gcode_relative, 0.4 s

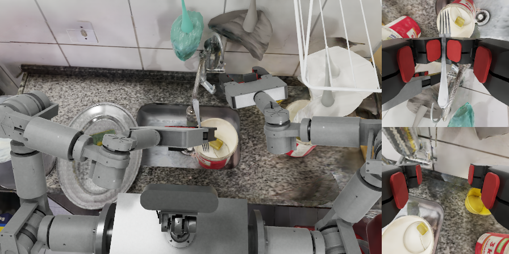R 629 -176 228, 73 12 -67, 23 -97 8, 106. L 362 -37 277, 45 -39 -80, 21 92 -33, 2. Camera -129 -34 1334, 43 2 -90, 6 -100 0

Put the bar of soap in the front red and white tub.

T2 G91 G1 X35.8 Y-34.3 Z-92.5 A2.8 B6.0 C1.8 S0.0
